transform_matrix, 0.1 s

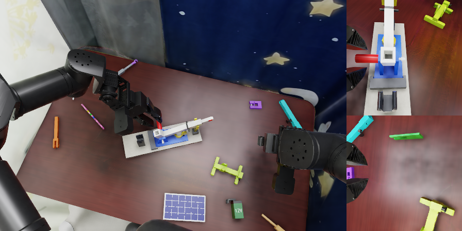R 456 -219 119, 35 3 -94, -15 99 -3, 21. L 444 158 74, 0 -54 -84, -40 77 -49, 28. Camera 148 14 969, 35 9 -93, 26 -97 0
right matrix: -0.925 -0.153 0.348 0.456 -0.153 0.988 0.027 -0.219 -0.348 -0.028 -0.937 0.119; gripper: 0.021
left matrix: -0.918 -0.396 0.001 0.444 -0.335 0.774 -0.538 0.158 0.212 -0.494 -0.843 0.074; gripper: 0.028

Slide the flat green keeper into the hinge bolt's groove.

right matrix: -0.982 -0.105 0.155 0.464 -0.106 0.994 0.002 -0.261 -0.154 -0.015 -0.988 0.098
left matrix: -0.918 -0.397 0.002 0.444 -0.336 0.773 -0.538 0.158 0.212 -0.494 -0.843 0.074; gripper: 0.029
